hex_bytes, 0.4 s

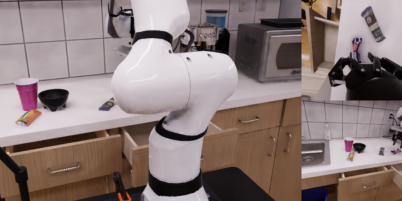R -40 404 1250, -2 100 1, -59 -3 81, 66. Camera 666, 0 35 94, 100 0 0

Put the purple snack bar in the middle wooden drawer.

8057FE7E47F08078093F0
